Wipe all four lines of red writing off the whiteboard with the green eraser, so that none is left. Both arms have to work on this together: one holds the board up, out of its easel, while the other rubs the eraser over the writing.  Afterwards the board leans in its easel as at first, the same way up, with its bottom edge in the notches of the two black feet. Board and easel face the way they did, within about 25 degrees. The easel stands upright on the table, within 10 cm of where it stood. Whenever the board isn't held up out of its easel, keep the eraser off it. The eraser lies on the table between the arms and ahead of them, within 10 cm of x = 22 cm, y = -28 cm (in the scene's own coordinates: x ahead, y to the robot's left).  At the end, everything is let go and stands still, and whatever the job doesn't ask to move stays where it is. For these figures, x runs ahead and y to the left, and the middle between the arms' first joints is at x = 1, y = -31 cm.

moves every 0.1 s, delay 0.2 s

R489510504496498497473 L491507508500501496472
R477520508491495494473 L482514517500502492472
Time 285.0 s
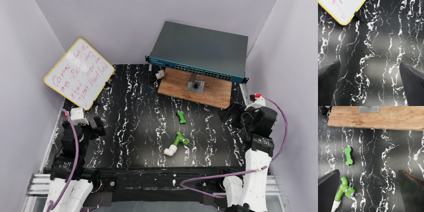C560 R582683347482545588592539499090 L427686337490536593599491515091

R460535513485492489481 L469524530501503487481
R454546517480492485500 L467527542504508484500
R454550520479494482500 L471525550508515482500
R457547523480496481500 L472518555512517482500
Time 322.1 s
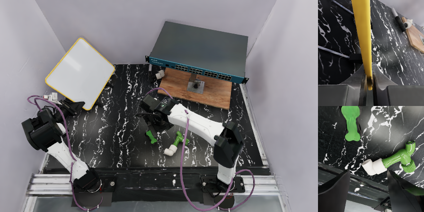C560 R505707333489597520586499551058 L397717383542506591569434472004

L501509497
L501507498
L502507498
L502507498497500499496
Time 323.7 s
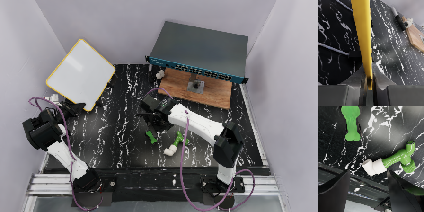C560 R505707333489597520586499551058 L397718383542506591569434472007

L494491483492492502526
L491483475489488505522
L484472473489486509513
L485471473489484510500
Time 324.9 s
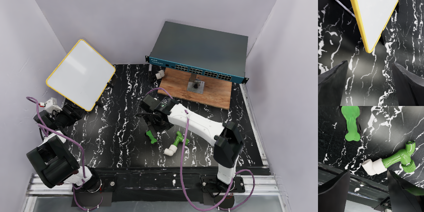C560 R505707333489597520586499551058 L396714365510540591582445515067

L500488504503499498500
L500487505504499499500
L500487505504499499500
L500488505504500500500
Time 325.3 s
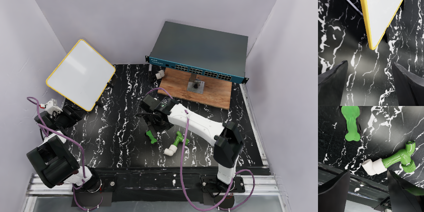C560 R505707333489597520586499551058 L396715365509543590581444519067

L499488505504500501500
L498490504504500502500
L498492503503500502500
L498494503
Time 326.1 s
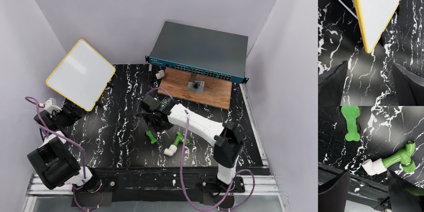C560 R505707333489597520586499551058 L396713366508540592580443518067

hold
hold
hold
hold
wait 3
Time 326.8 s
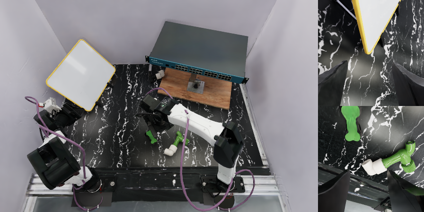C560 R505707333489597520586499551058 L395712366508539592580443517067

hold
hold
hold
hold
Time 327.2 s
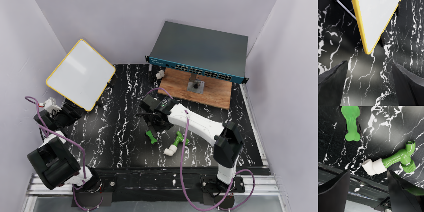C560 R505707333489597520586499551058 L396712366508539592580443517067

done
